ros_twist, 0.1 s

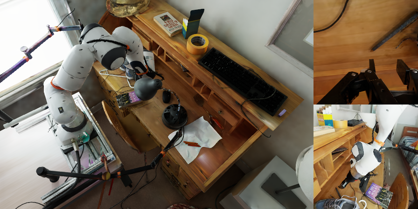R 618 141 255, 61 7 -79, -3 100 7, 40. Camera 85 -674 1446, 28 42 -86, 83 -56 0

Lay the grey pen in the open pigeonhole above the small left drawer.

twist: {linear: {x: 0.002, y: -0.002, z: 0.003}, angular: {x: 0.00, y: 0.00, z: 0.00}}
gripper: {position: 0.040}
